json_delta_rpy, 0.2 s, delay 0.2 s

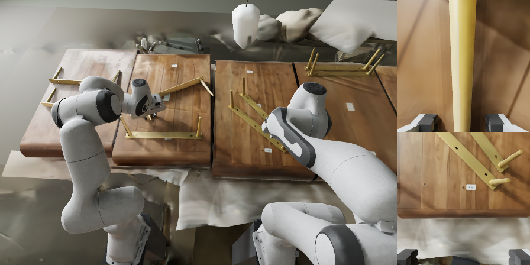R 336 -318 305, 0 2 -100, 0 -100 -2, 78. L 615 332 13, 2 -2 -100, 42 -91 2, 41. Camera -182 4 1112, 54 3 -84, 5 -100 0

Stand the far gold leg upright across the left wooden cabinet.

{"left": {"position": {"x": -0.7, "y": -1.6, "z": 2.4}, "rotation": {"roll": 0.1, "pitch": 0.1, "yaw": 0.0}, "grip": 0.00}}
